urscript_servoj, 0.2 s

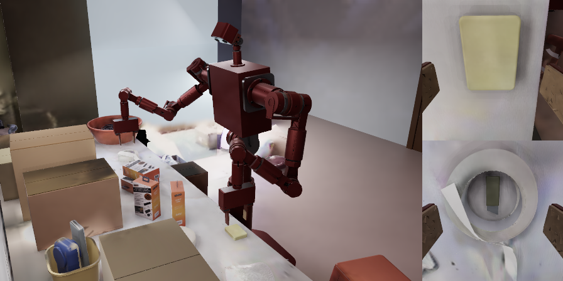R joints 139 -58 -76 -67 14 117 63, 445 -597 100, 1 0 -100, -100 -1 -1, 74. L joints 75 84 -69 -120 -11 126 63, 257 399 71, 0 -1 -100, -100 0 0, 74. Base. Head 0 60. Camera 926 1548 889, -41 -85 -34, -90 44 0
servoj([2.4180, -1.0036, -1.3249, -1.1715, 0.2490, 2.0386, 1.1007]) # right
rq_move(0) # right
servoj([1.3089, 1.4681, -1.2054, -2.0976, -0.1984, 2.2026, 1.1057]) # left
rq_move(0) # left
set_base([0.000, 0.000, 0.0000])
set_head([-0.0005, 1.0465])

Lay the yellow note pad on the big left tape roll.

rq_move(1) # right
servoj([1.3293, 1.4669, -1.2055, -2.0734, -0.1857, 2.1585, 1.1082]) # left
set_base([0.000, 0.000, 0.0002])
set_head([-0.0004, 1.0444])
